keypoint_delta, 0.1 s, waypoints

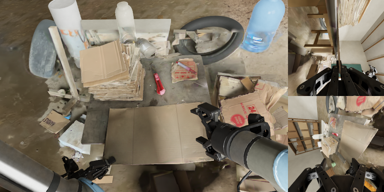R 97 575 347, -43 57 70, 15 81 -57, 88. L -212 855 365, 84 2 54, 0 -100 2, 4. Camera 864, -8 77 63, 100 10 0

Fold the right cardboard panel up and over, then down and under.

R500500501500505497500497502 L502506500500501499500492500
